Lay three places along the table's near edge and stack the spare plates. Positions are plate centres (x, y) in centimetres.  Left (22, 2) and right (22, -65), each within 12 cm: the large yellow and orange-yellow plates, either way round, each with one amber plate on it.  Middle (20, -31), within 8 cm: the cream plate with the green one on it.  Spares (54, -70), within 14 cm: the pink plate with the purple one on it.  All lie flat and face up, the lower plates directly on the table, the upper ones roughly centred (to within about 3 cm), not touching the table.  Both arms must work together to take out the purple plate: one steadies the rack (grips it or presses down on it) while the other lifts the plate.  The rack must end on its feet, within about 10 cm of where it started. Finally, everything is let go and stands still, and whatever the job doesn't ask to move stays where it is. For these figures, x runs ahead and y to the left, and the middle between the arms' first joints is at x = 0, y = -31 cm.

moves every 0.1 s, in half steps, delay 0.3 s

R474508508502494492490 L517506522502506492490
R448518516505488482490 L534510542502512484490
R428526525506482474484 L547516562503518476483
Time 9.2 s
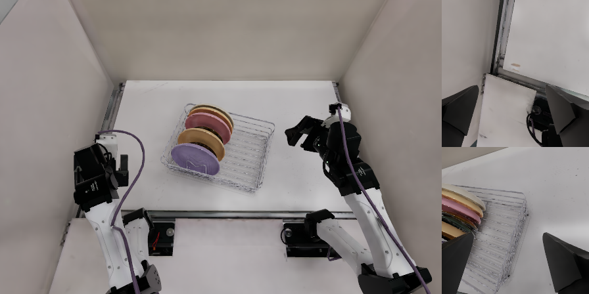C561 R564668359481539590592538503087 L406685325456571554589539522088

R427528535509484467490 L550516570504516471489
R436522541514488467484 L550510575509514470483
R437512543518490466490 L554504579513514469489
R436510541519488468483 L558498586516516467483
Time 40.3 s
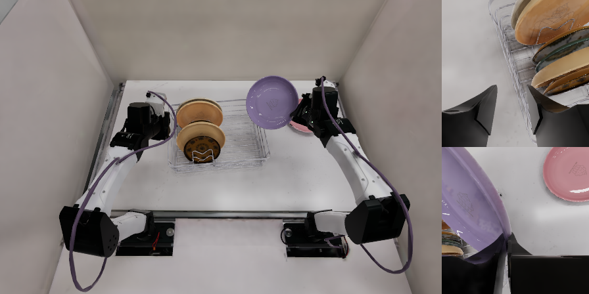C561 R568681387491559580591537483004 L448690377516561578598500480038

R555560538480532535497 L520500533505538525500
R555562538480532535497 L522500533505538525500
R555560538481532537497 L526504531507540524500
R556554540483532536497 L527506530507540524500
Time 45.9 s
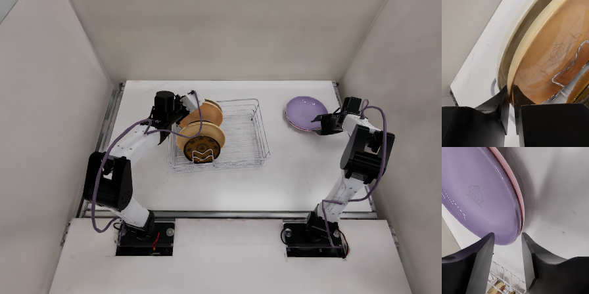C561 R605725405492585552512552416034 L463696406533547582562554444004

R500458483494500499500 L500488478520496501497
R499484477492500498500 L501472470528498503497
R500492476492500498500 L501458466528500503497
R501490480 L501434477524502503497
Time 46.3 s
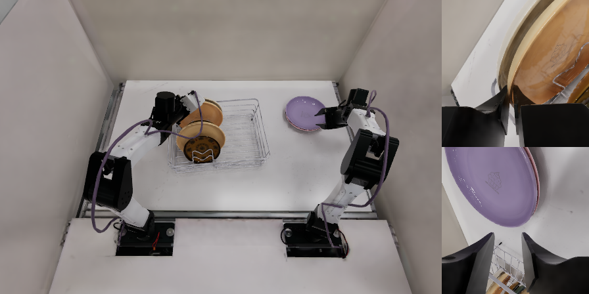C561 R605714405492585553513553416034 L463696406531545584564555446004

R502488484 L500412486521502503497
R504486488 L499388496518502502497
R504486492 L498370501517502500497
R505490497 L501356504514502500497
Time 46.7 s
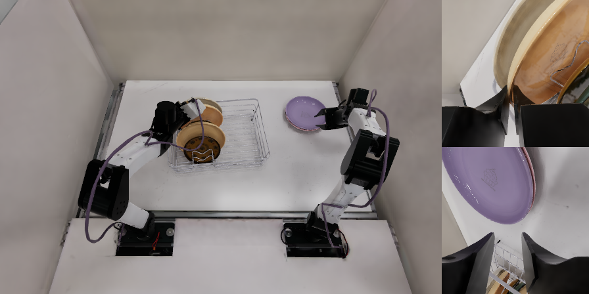C561 R604714403491586550512551415034 L463695401530537588563561453004

R506498498 L501350502513502501497
R506502501 L501384497510502500497
R506504501 L499398491506502501497
R504502502 L496404491
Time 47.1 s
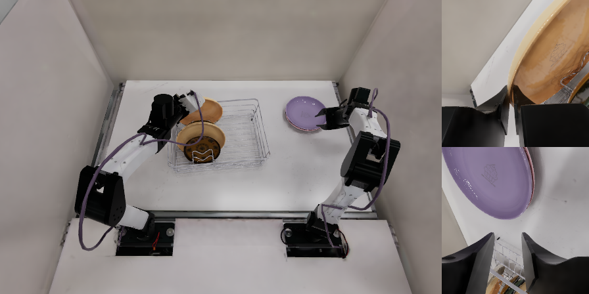C561 R604712402491586550513551415034 L463683402529534589564563455004

R502502503 L497392492504502499497
L497406492508502497497
L497420492506502498497
R498504501 L496436491
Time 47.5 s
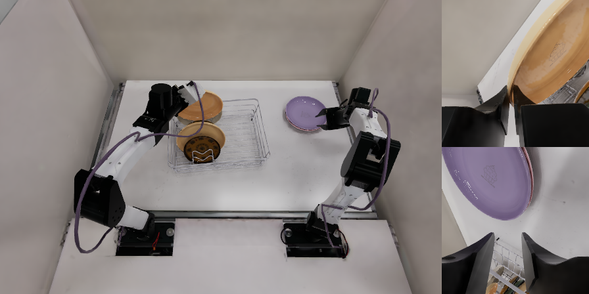C561 R605712401492586550513551415034 L464673402529535589563563454004

R498506501 L497434492
R498506501 L498428494508502497497
R500504500 L498434497506502498497
R498504501 L498440497505502497497
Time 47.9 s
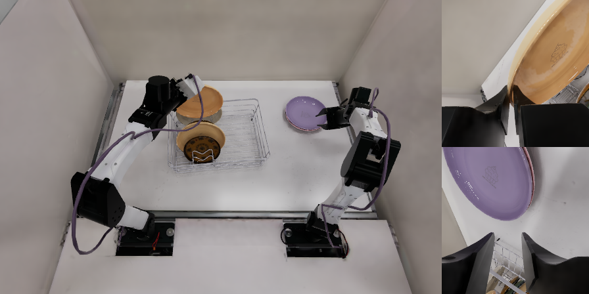C561 R605712402492586550513551415034 L463667402529536589562563454004

R498504501 L498444497
R500504500 L501448497
R500504500 L502458499
R498504501 L503462501
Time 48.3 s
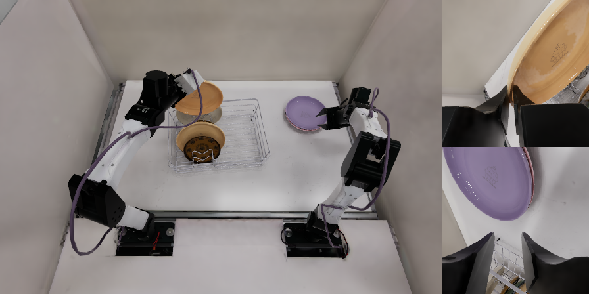C561 R605712402492586550513551415034 L463662401529536589563563454004

R498504501 L501466502
R500504500 L503468501505502497497
L503466501505502497497
R500504500 L501462502508502497497
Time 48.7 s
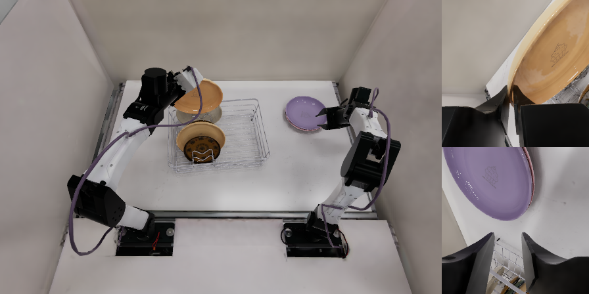C561 R605712402492586550513551415034 L463660401529536589563563454004

L501464502508502497497
L503478501505502497497
L503490498
L503496498
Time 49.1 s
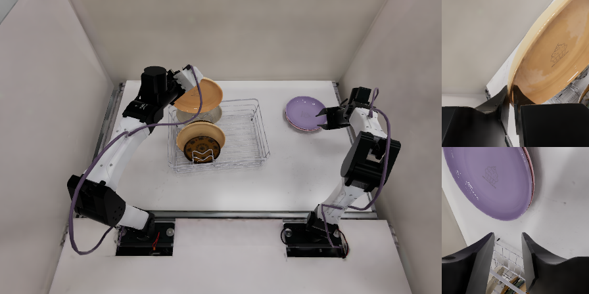C561 R605712402492586550513551415034 L463658401529536589563563454004

L502496499
L501496497
L499496498
L499496498
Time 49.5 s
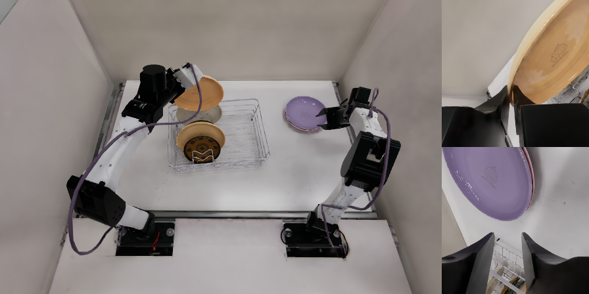C561 R605712402492586550513551415034 L464656401530534589563563454004

L499496498
L499496498
L499496498
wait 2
R477494494506490494500 L482492483499490488497
R456488489512480485500 L466488468495480475497
R439482481515470480500 L450484454493472464497
R424470474519464475500 L432490447488466457497
R428452479526462470500 L425506450482464456497
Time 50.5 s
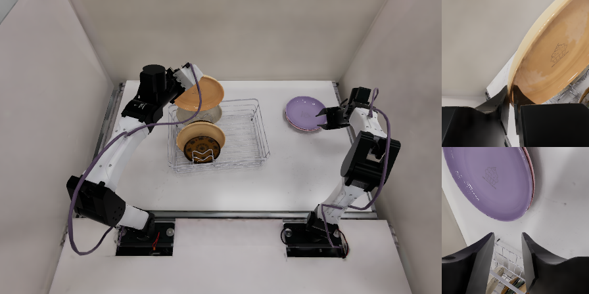C561 R605712402493586550513551415034 L464656401531534589563562454004

R433452480529464468500 L426522451475466456497
R435458479526464468500 L429538452471466454497
R435466479525466469500 L432546449469468454497
R436468481524466467505 L436554444467470452497
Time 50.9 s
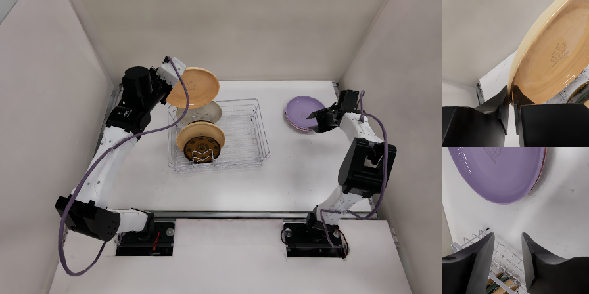C561 R593711399491583555532554423034 L456648393525527593581546464004

R438470479524466467505 L441556441467472452497
R439468478524466467500 L442566440467474452497
R441468477525466469500 L445574440466474453497
R441468477525466469500 L448584441465476456497
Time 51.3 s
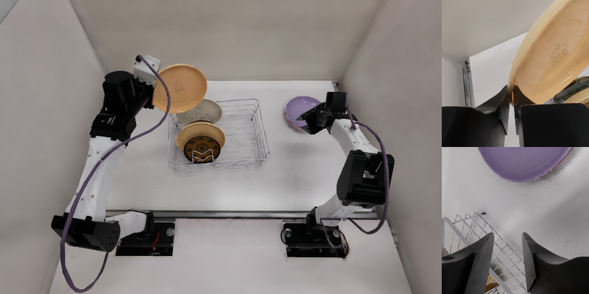C561 R582707396491578562552556436037 L445648386516531594594524476004

R439470478525466469500 L451588442466476458497
R440472480525466469500 L456594443466478460497
R440472480525466469500 L456594443469478461497
R442474479525468469500 L460594445470480463497
